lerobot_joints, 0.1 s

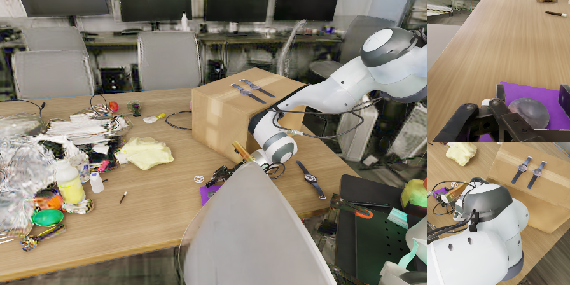R joints -68 83 41 -99 52 148 27, 601 -87 29, 63 68 -37, 74 -68 0, 55. Camera 309 544 700, 35 -76 -55, -90 -43 3
{"j1.pos": -68.1, "j2.pos": 82.8, "j3.pos": 41.3, "j4.pos": -98.9, "j5.pos": 51.9, "j6.pos": 148.1, "j7.pos": 26.9, "grip.pos": 67}

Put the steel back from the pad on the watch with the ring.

{"j1.pos": -67.3, "j2.pos": 78.2, "j3.pos": 44.2, "j4.pos": -105.0, "j5.pos": 54.9, "j6.pos": 160.7, "j7.pos": 22.7, "grip.pos": 67}
